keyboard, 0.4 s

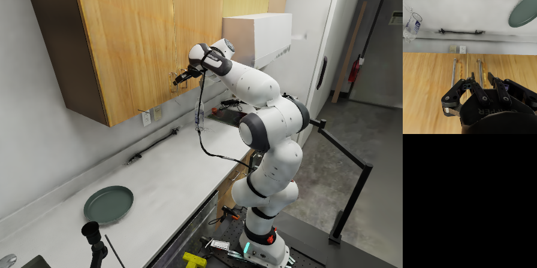R -121 364 1140, -70 59 40, -51 -1 -86, 43. Camera 1145, 0 51 86, 100 0 0

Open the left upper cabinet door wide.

> x1
